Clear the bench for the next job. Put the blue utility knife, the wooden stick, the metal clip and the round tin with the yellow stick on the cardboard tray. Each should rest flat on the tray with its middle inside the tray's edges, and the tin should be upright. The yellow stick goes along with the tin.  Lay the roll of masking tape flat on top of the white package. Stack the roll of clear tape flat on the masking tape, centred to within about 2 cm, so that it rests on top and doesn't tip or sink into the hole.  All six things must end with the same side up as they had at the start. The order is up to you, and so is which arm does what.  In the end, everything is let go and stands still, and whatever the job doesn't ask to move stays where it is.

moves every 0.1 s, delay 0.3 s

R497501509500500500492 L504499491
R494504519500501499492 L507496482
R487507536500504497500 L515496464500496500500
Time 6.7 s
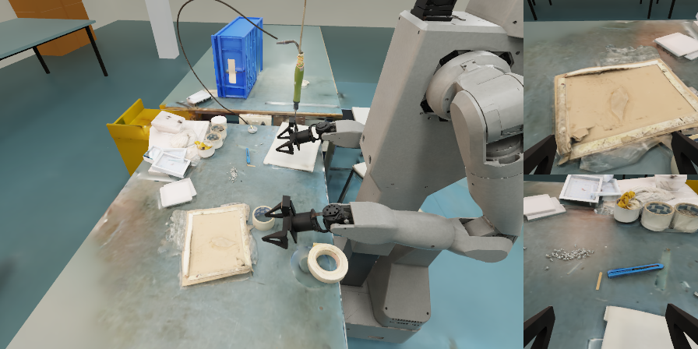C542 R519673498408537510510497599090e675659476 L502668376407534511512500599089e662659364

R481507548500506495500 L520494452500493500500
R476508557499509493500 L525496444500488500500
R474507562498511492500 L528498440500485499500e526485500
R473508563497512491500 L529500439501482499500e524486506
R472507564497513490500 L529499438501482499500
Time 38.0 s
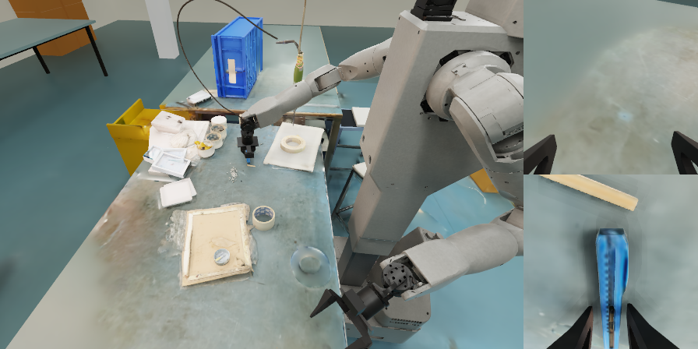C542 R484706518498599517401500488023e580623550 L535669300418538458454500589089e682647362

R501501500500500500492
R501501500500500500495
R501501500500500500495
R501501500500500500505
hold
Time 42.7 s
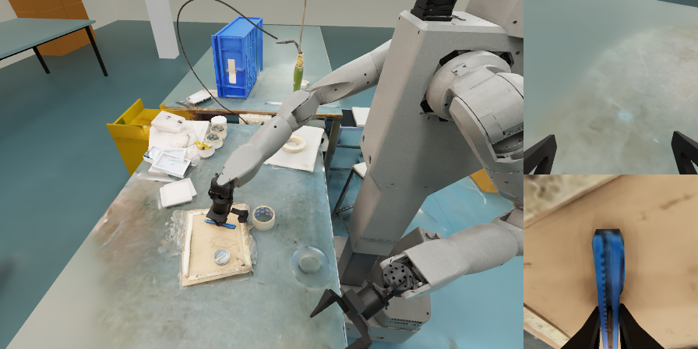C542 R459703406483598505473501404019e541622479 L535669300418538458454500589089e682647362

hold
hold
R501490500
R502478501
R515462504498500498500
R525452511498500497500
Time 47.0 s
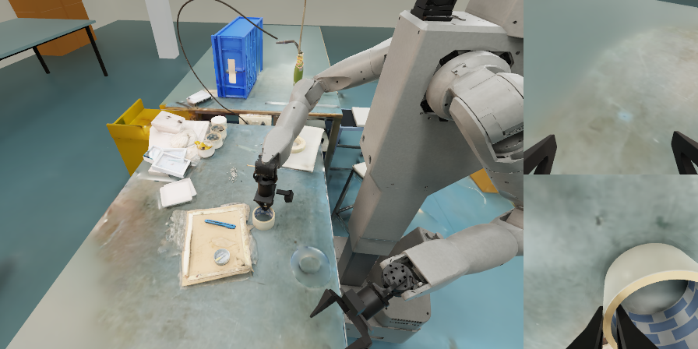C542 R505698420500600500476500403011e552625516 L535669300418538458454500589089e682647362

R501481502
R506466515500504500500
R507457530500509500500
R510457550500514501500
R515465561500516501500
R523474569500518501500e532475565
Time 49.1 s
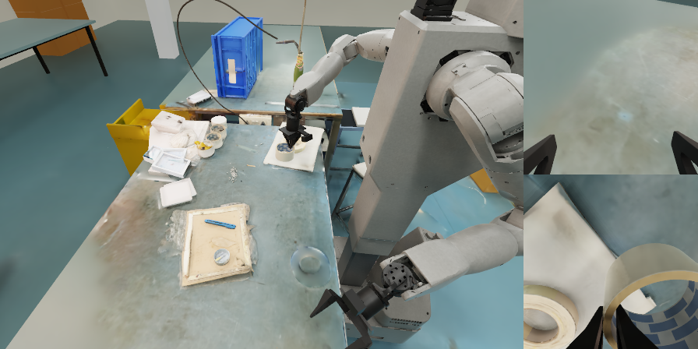C542 R537674497501600499417500445011e607595576 L535669300418538458454500589089e682647362

R523504558501516500500e546467511
R524507563501517500500
R523515557501515499500
R518519549502512500500
R510521523500506500500
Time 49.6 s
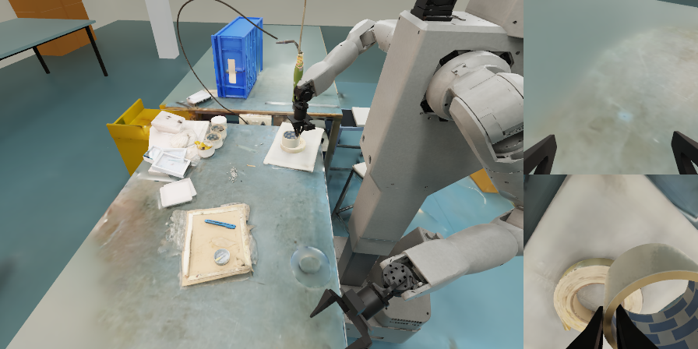C542 R547675522500600498405499468011e626582582 L535669300418538458454500589089e682647362

R504519506
R498514499
R497510497
R497504499
R497500500
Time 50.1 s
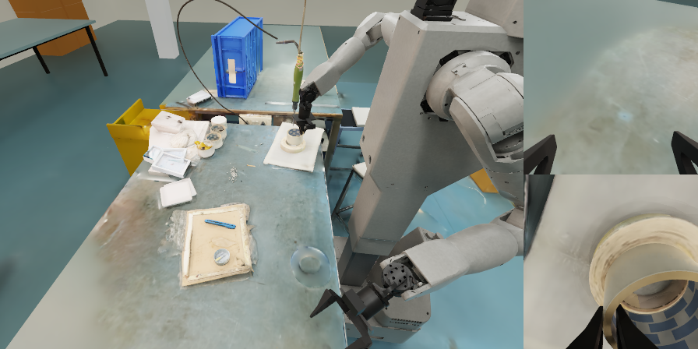C542 R554685535501600500402501479011e635576583 L535669300418538458454500589089e682647362

R497498501
R497498500
R497498501
R498499500
hold
R499499500500500500518
R499499500500500500518
R499499500500500500513
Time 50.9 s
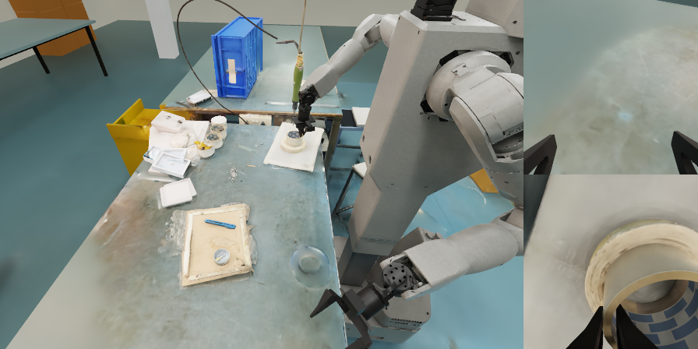C542 R553687534501600500402501478011e634578582 L535669300418538458454500589089e682647362

hold
hold
hold
R499489500
R499478500
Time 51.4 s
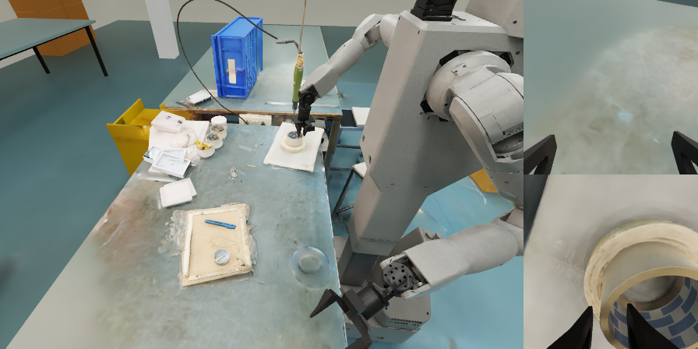C542 R553687534501600500402500478027e633578582 L535669300418538458454500589089e682647362

R474475503505493502500
R452479508509487503500
R433495505510483506500
R454503497505488504500
R455510500506489503500
R474509502505492501500
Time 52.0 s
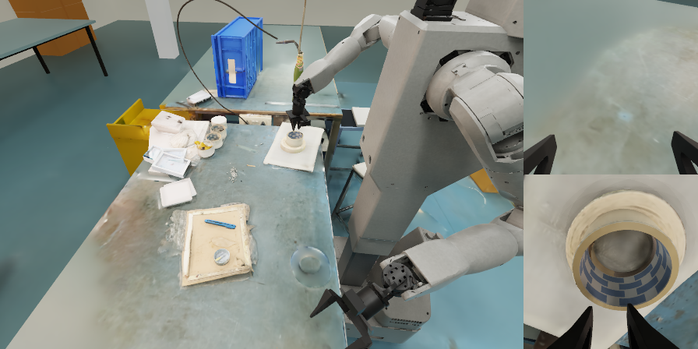C542 R542678538498600509406501467028e629580582 L535669300418538458454500589089e682647362

R456515505507489504500
R444522500508485505500
R441529505508487506514e465537482
R452532497505489504514e470536482
R474532496502493502509
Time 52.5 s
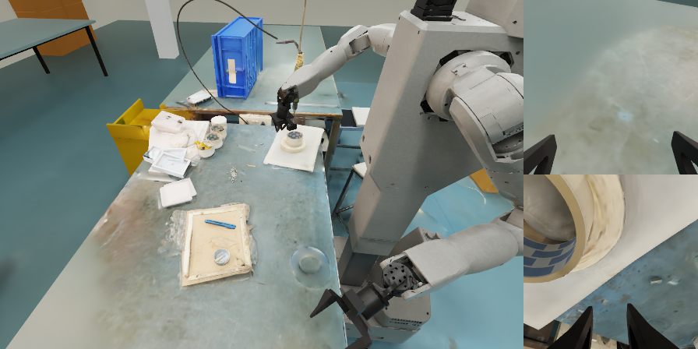C542 R521683541490598520414501449028e616590579 L535669300418538458454500589089e682647362

R490530499501497499500
R499516499
R498505500
hold
hold
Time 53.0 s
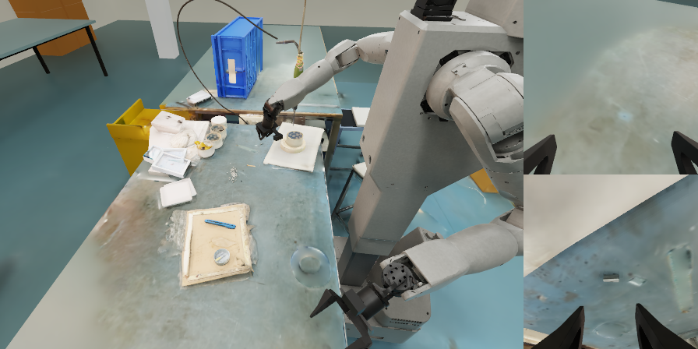C542 R504696541482595524421501438041e604603573 L535669300418538458454500589089e682647362

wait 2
R497507504500499501495
R494514509500498501495
R495518511501498499495
R497518508501498499500
R500516501
R502513500
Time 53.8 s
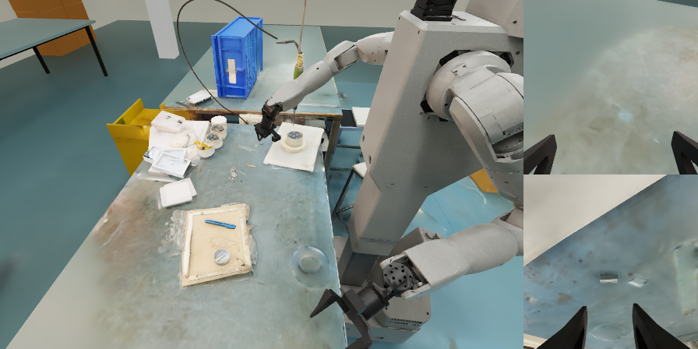C542 R500698545480595524423500437036e603604572 L535669300418538458454500589089e682647362

R502510500
R502509501
R502509500
R502510500
R502509500
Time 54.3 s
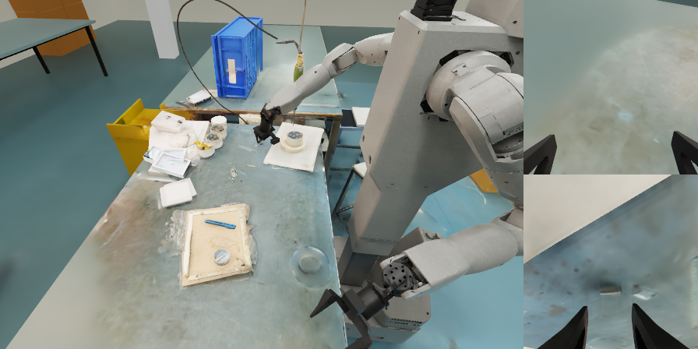C542 R500703545479595524424500436035e602606571 L535669300418538458454500589089e682647362

R502509500
R503507500500500499495
R503505499500500499495
R503503499500500499492
R503503500500500499492
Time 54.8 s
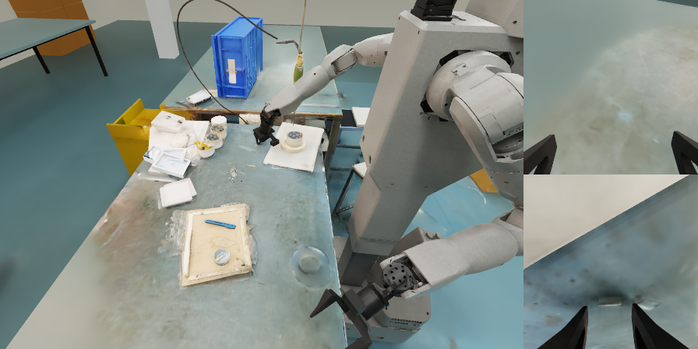C542 R499705545479595524424500436034e601607570 L535669300418538458454500589089e682647362

R503503500500500499492
R503503501500500499492
R504503501500500499492
R504503501500500499492
R503503501500500499493
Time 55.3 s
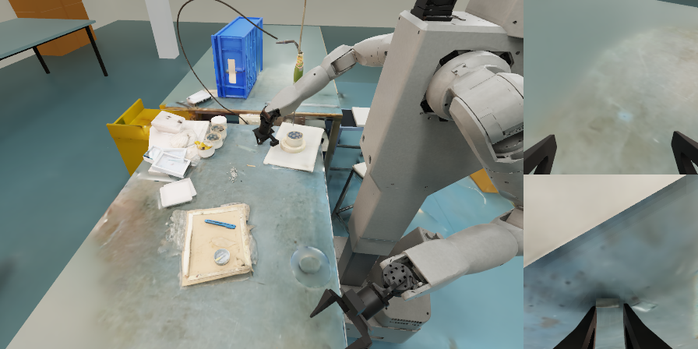C542 R499705545479595524424499435019e601607570 L535669300418538458454500589089e682647362

R503503500500500499495
R503503500500500499495
R503502501500500499506
R503502501
R503502500
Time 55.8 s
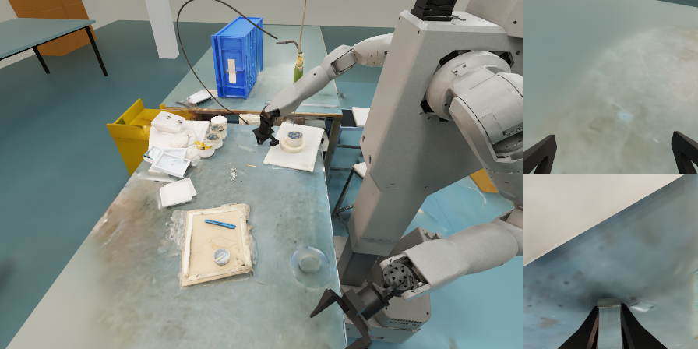C542 R499705545479595523424499435018e601607570 L535669300418538458454500589089e682647362

R502502500
R502502500
R502502500
R502502500
R503502501
R503502501
R502502501
R502502500
R502502500
R502502500
R502492498
R501481497
R493470478500496500500
R477459461499493504500
R464459440498491506500
R459462428498489506500
R462471423498488505500
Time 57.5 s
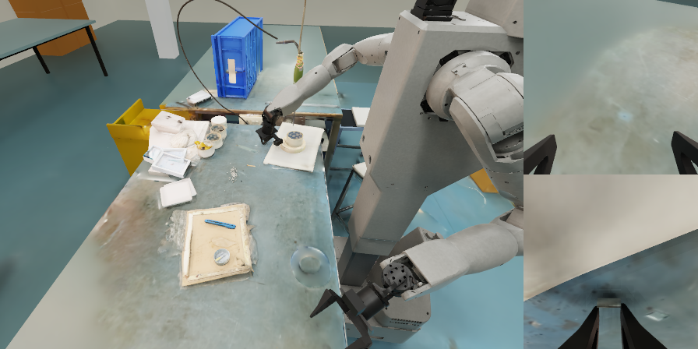C542 R504703542485596525425506434017e601607570 L535669300418538458454500589089e682647362

R463475421498488504500e464522472
R465479423498488504500e464523468
R466482421498488504500
R468485422498488503500
R466484424498489504500
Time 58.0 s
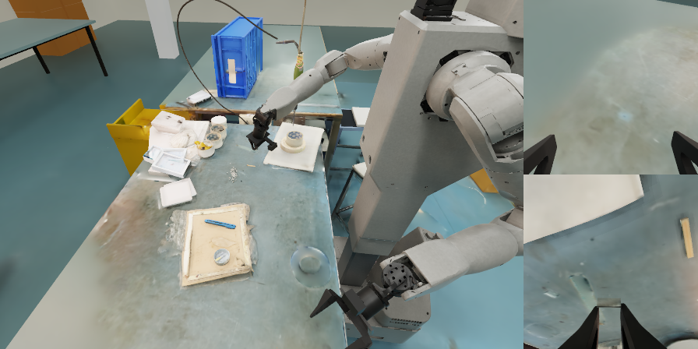C542 R491692511479596521437504422017e587612561 L535669300418538458454500589089e682647362

R463482424498489505500
R464482423498489504500
R466484424498489504500e464513451
R475486448498493504500e478510466
R477488448497493503500
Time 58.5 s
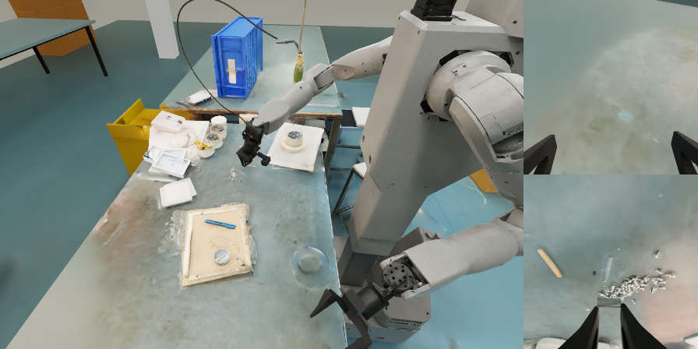C542 R480690478476596516453503412017e570621544 L535669300418538458454500589089e682647362

R483491468498496502500
R477490458498495503500
R480486464498495504500
R475486453498493504500
R481486463498495503500
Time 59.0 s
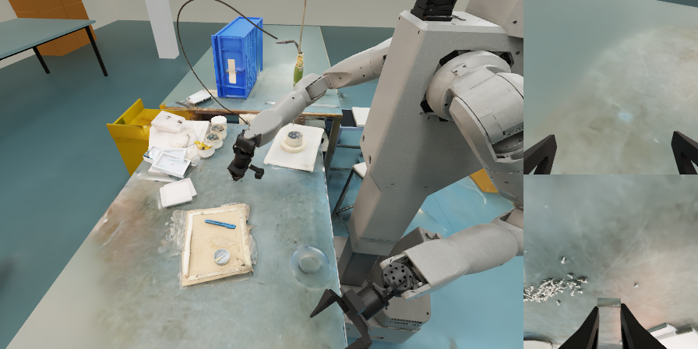C542 R472690454475596512465503406017e559625526 L535669300418538458454500589089e682647362

R476489456498495503500
R482488463497495503500
R477490455498494504500
R482488463498495504500
R477490456498494503500
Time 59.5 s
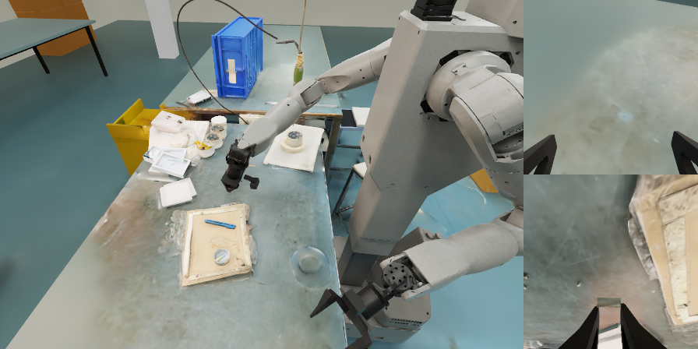C542 R467691438473596510473503404017e552626514 L535669300418538458454500589089e682647362

R482488461497495502500
R478490456498495503500e488497460
R482489461497495503500e491498468
R480495456498494503500
R484493461497495502500
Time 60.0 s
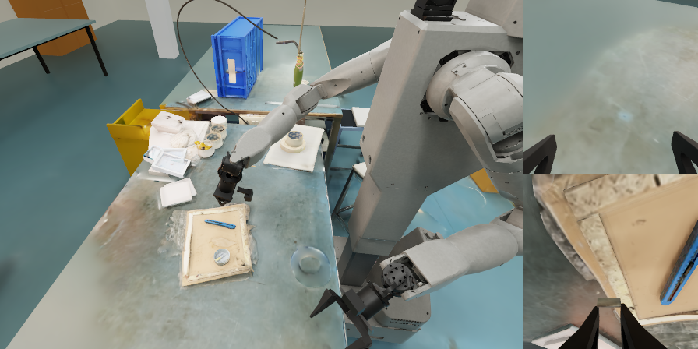C542 R460692420472596508483503401017e546625497 L535669300418538458454500589089e682647362

R478496452498494503500
R477500445497493503500
R475506445498493503500e492487436
R485508458498495502500e497491452
R490509475498497502500e500496469
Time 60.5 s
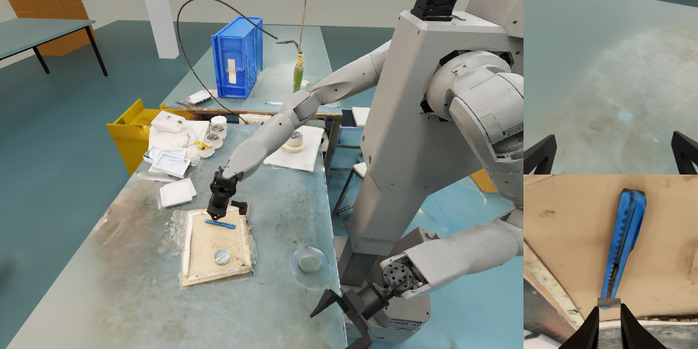C542 R454697404471596504492502400017e543624480 L535669300418538458454500589089e682647362

R492506490
R491504501
R492497500
R493495498
R494495498
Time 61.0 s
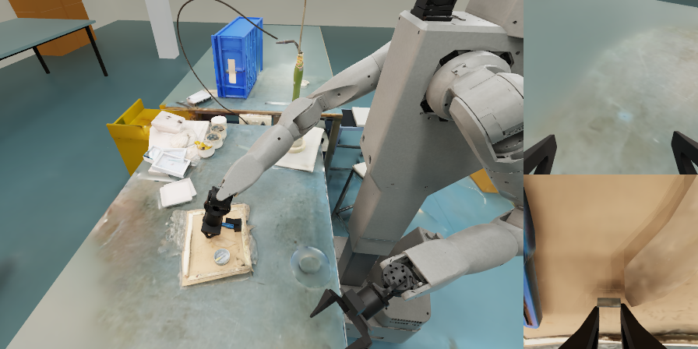C542 R451703392471596502498501400017e542623465 L535669300418538458454500589089e682647362

R494494498
R495495498
R495495498
R495495498
R496495498
R497496499
R498497499
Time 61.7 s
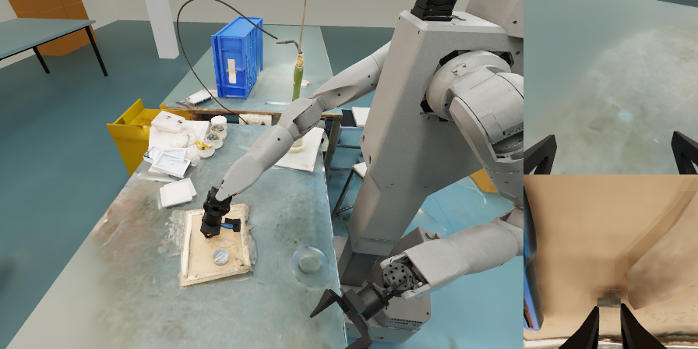C542 R451703392470595501498501400017e542623465 L535669300418538458454500589089e682647362

R499498499
R499498499
hold
hold
R500499500500500500515
R500499500500500500515
R500499500500500500511
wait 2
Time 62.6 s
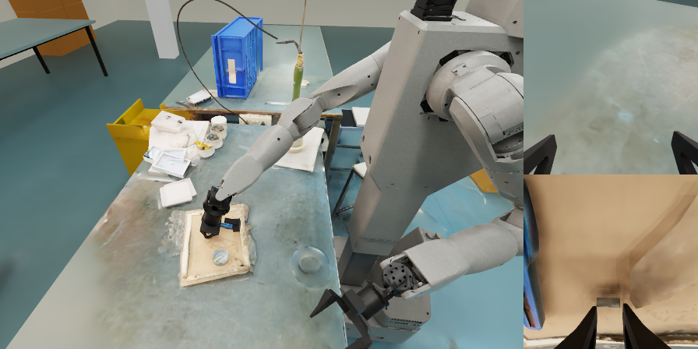C542 R450703393470595501498501400030e542623465 L535669300418538458454500589089e682647362

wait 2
R501490502
R502480505
R508474526500503498500
R513474547500504496500
R519482568500506494500
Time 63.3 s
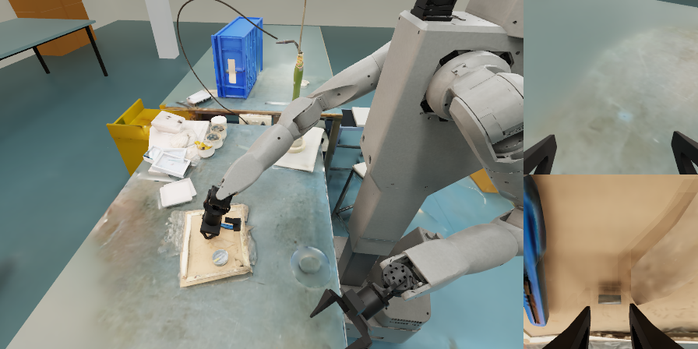C542 R451701392470595501498501400031e542623468 L535669300418538458454500589089e682647362

R521489577500506494500e512508575
R519496559500505495500e512507556
R522498558500505495500e515506555
R515500541500503497500
R515500544500503496500
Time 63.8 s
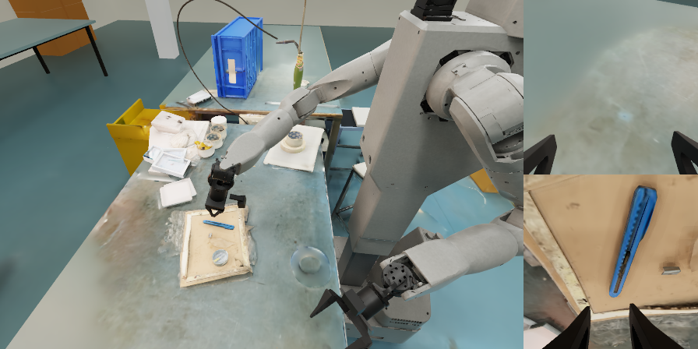C542 R457690412475597502492500400031e543624489 L535669300418538458454500589089e682647362

R512499530500502497500
R517499543499503496500
R521502562500505495500
R528503574499506493500
R527506585501507493500e535499560
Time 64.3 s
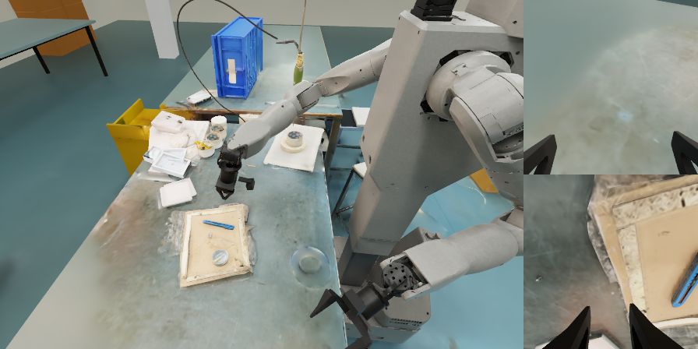C542 R465688431481598502487500401031e549625509 L535669300418538458454500589089e682647362

R529507584500506493500e538497558
R531509580499506493500e539495555
R531512579499506493500e539492552
R531513579499506494500e539490549
R526514570500505495500
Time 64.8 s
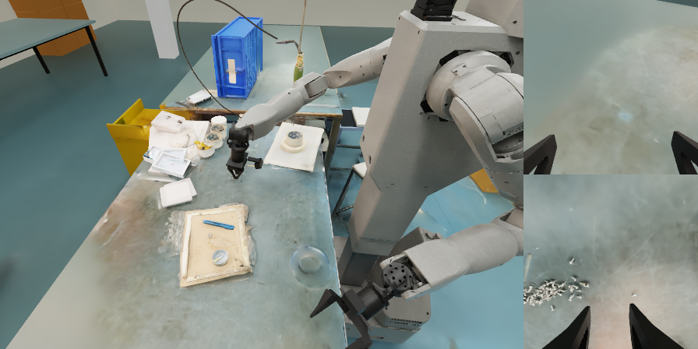C542 R475688462491600502478500403031e562624532 L535669300418538458454500589089e682647362

R522514560500504496500
R516514539500502497500
R511512522
R506508508
R503504503
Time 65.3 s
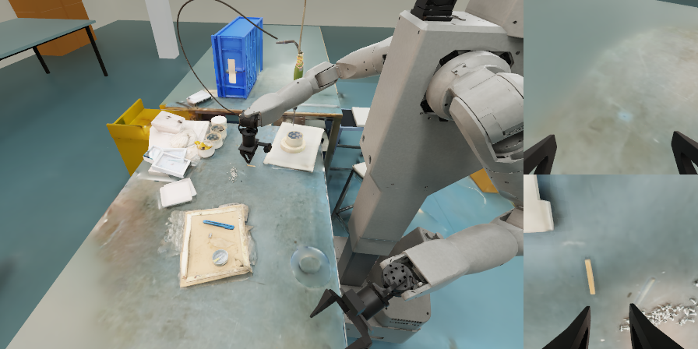C542 R487694493499600501470501405031e577620550 L535669300418538458454500589089e682647362

R501502501
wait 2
R500508500500497500500
R499515501500495499500
R499518502500496499500
R501518499500496499500
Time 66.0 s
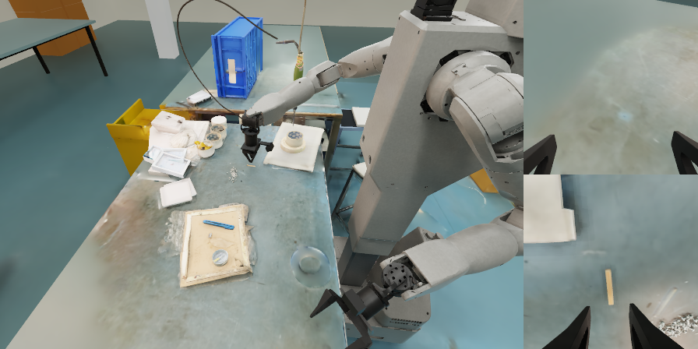C542 R489697496499600500471500404031e579620552 L535669300418538458454500589089e682647362

R502514499
R501510499e495494501
R500507500e494492502
R497503502
R495502502
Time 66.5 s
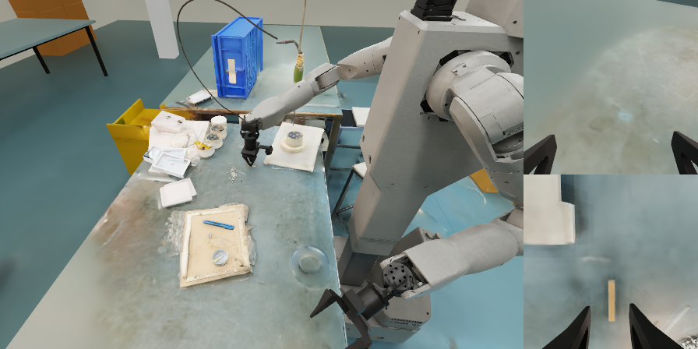C542 R489704497500600500477500403031e579621550 L535669300418538458454500589089e682647362

R500506501
R500506500
R500507499e495495501
R500505499e495494501
R500505499
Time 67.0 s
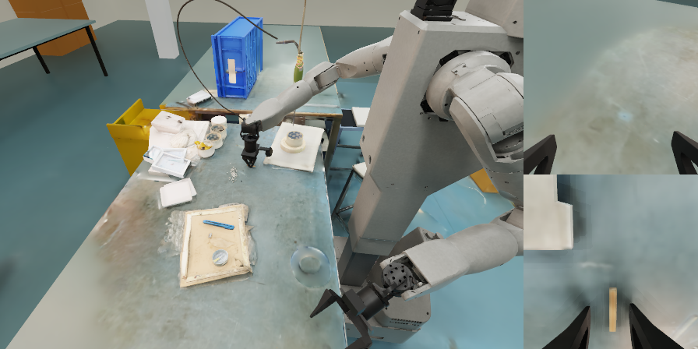C542 R488706497500600500477500403031e577620551 L535669300418538458454500589089e682647362

R501505500
R501505500
R501505500
R501505500
R501505499
R501505499
R501505500
R501505500
R501505500
R501505500
R501505500
R501505499500501500495
R501505499500501500495
R501505499499501501492
R501505498499501501492
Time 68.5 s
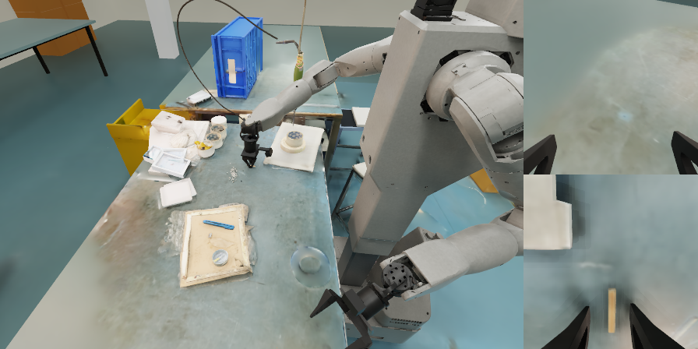C542 R488706497501600501478501403031e576618551 L535669300418538458454500589089e682647362

R501505498499501500492
R501505496499501500492
R500505495498501500492
R500505494498501500493
R500504493498501501494
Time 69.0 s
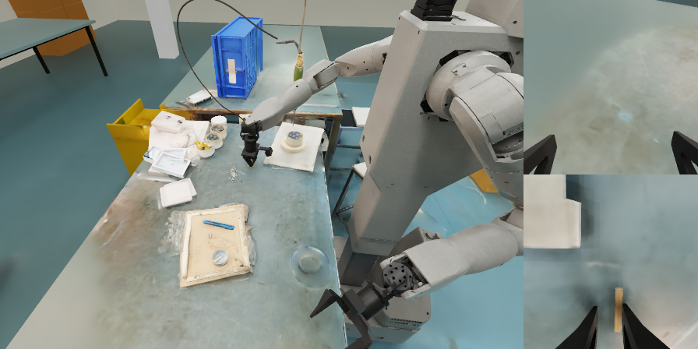C542 R488706499501600502477502403017e576618551 L535669300418538458454500589089e682647362

R500505492498501501495
R501505492498500501495
R502505492498500500495
R501504492
R502504492
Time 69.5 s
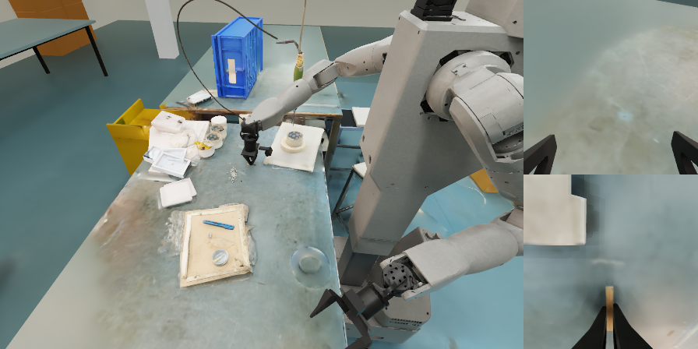C542 R488706499500600503477503403005e576618551 L535669300418538458454500589089e682647362

R502505492
R501504492498500500506
R501504492
R502505492
R502505492
R502504492
R502505492
R501505492
R501504492
R502504492
R502505492
R501504492
R502504492
R502505492
R501494491
R501484490
R497469477
R491458470
R483458452500501502500
R480463436
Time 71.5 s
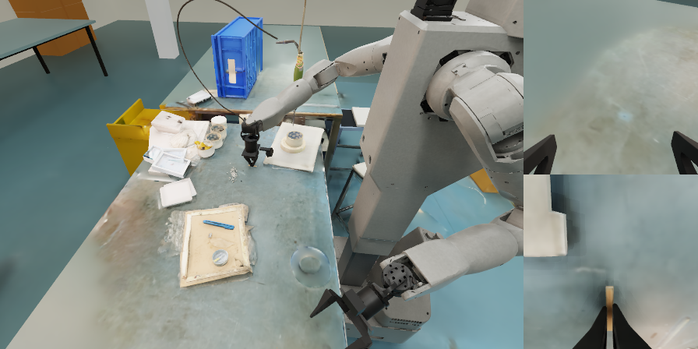C542 R490704495502600500477500403005e575618550 L535669300418538458454500589089e682647362

R483476427
R485483426
R485490426500500500500
R485493428
R484497427
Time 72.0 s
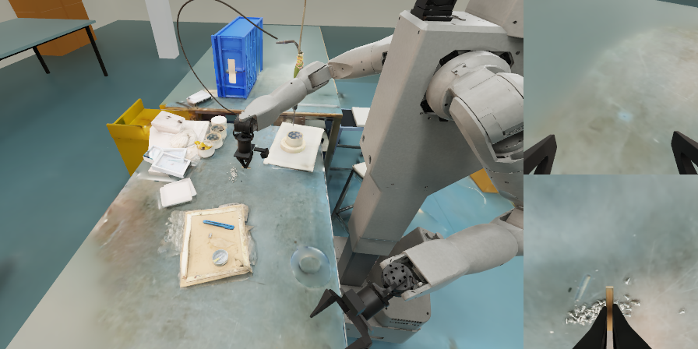C542 R482688470500600500475500403005e564617540 L535669300418538458454500589089e682647362

R483499425501500500500
R483505423e471503433
R483510421501501500500e473502427
R485517430e480504431
R486523438e486506434
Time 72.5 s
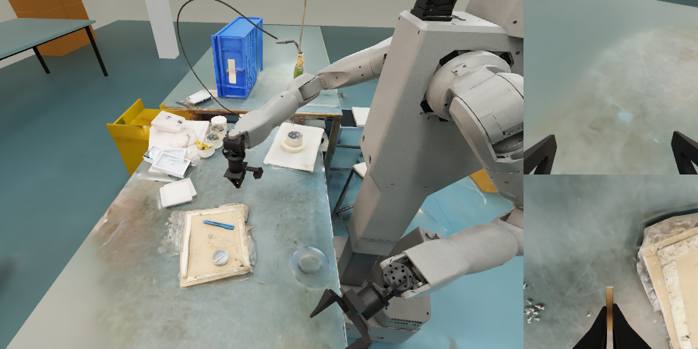C542 R475689435500600499474500403005e550622514 L535669300418538458454500589089e682647362

R492526460e494507453
R497526480e499507471
R501519496
R500514508
R498506507
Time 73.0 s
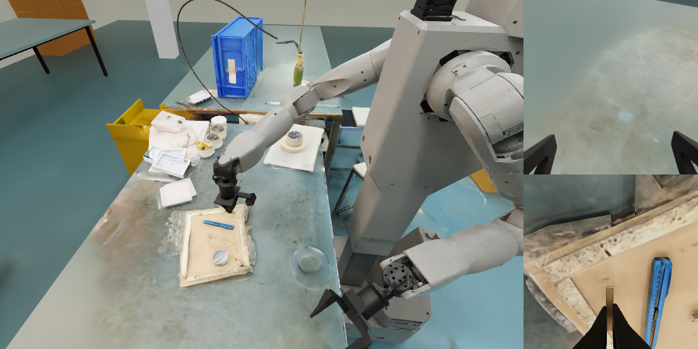C542 R470696413499600498473498404005e544624493 L535669300418538458454500589089e682647362

R499500504
R499498504
R499499504
R499498503
R499498503
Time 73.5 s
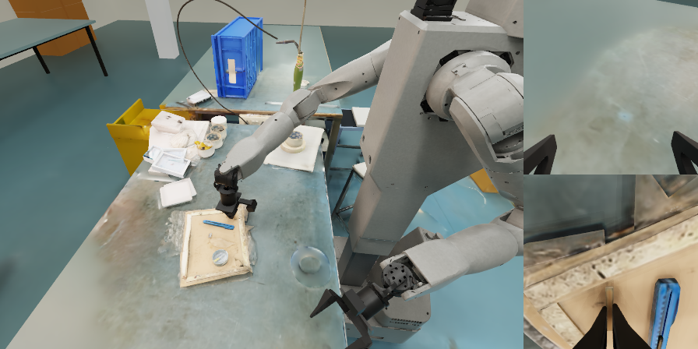C542 R471702413500600500473500404005e544625490 L535669300418538458454500589089e682647362

R499499503
R499499502
R499499502
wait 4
R500500500500500500518
R500500500500500500518
R500499500500500500512
hold
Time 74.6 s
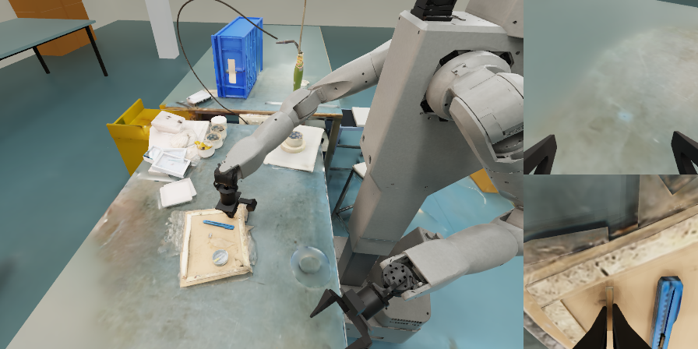C542 R471702413500600500473500404007e544625490 L535669300418538458454500589089e682647362

R500489500
R501479501
R511462506
R519451512
R527457519
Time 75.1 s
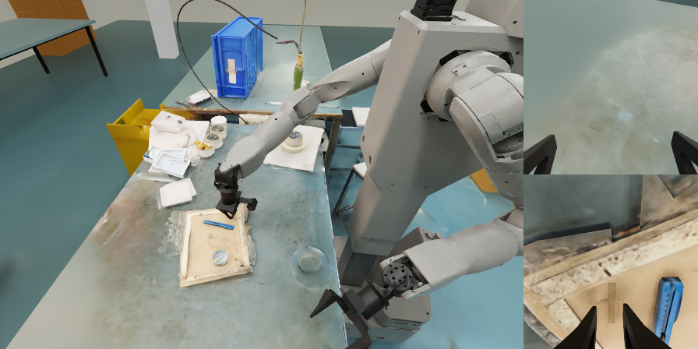C542 R472700414501600501474501403021e544625492 L535669300418538458454500589089e682647362

R530467523
R525480519500501500539
R520489513500501499539e500486526
R510496506500501499526e497487514
R502496502500500501506
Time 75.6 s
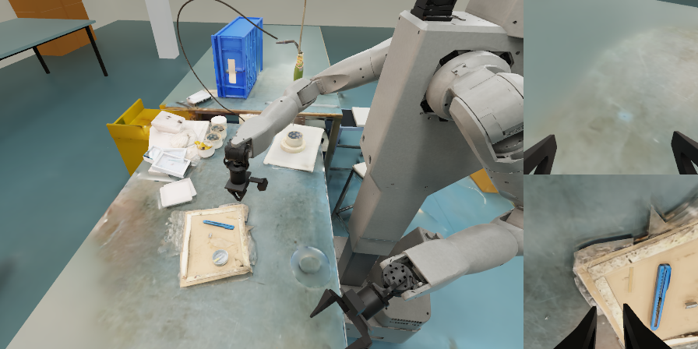C542 R483679421499600500474500403034e545621507 L535669300418538458454500589089e682647362

R495493499
R498498499
hold
hold
hold
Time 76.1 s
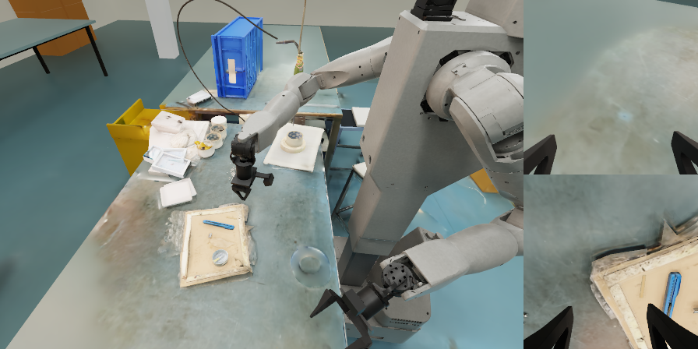C542 R486678422500600501474501404059e546618512 L535669300418538458454500589089e682647362

hold
hold
hold
hold
hold
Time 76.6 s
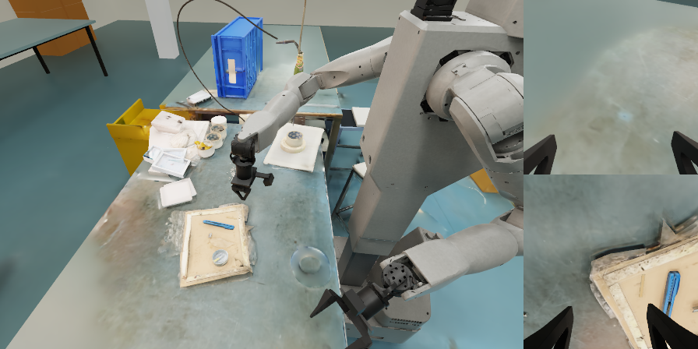C542 R486678422500600501473501404059e545618512 L535669300418538458454500589089e682647362

hold
hold
hold
hold
hold
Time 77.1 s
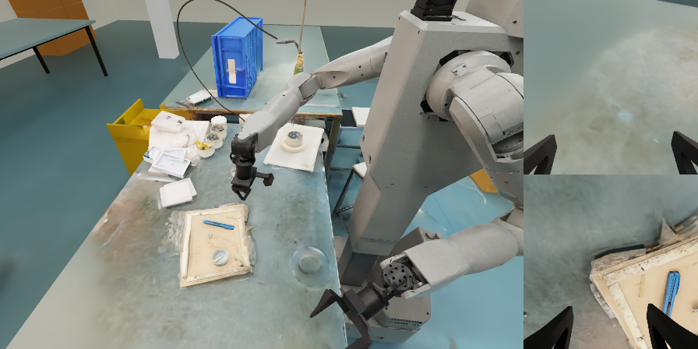C542 R486678422500600501473501404059e545618512 L535669300418538458454500589089e682647362

done
